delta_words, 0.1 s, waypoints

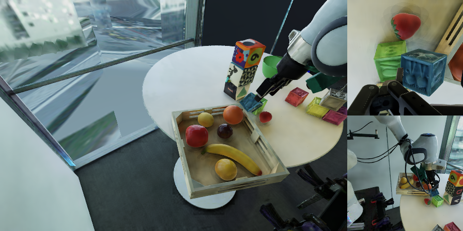R 320 375 461, -15 97 18, -86 -3 -52, 71. Camera 498, 0 72 70, 100 0 0

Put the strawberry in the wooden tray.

R right 37 down 42 near 5 tipaway 2 ccw 4
